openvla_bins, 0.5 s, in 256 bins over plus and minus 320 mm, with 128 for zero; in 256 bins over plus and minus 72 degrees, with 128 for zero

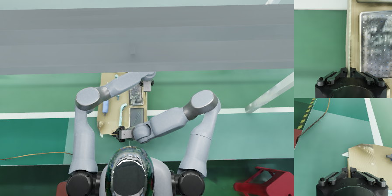R -213 226 1227, -65 15 74, -5 -99 16, 6. L -5 -76 1352, -2 21 98, -100 2 -2, 8. Camera 1285, -1 -38 -92

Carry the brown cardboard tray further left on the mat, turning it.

129 129 128 128 128 126 0 127 128 128 128 128 127 0
